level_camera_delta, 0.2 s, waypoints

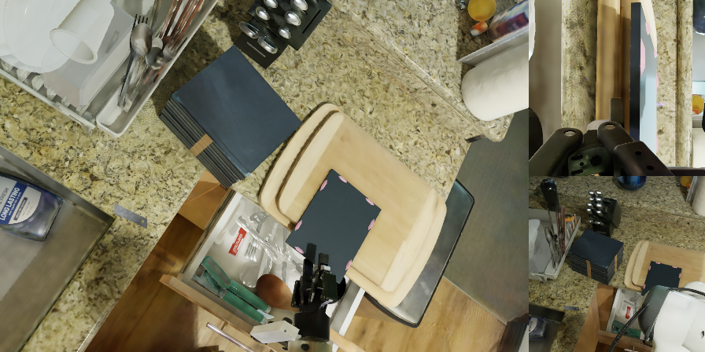R 484 945 12, 19 20 96, 11 -98 18, 56. Camera 1000, 36 92 18, 93 -36 0

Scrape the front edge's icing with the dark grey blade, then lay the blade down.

R501501476496488502499
